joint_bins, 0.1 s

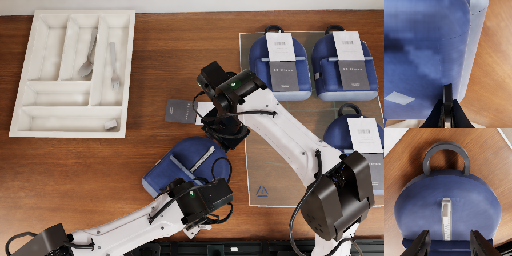R joints 38 117 100 -75 -10 79, 291 12 124, -13 13 -98, -66 -75 -1, 35. L joints -59 78 45 -64 -25 71, 151 137 88, 28 32 -91, -75 66 0, 6. Camera 59 55 896, 32 3 -95, 5 -100 -2

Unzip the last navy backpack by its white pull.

128 128 128 128 128 128 93 128 128 128 128 128 128 0
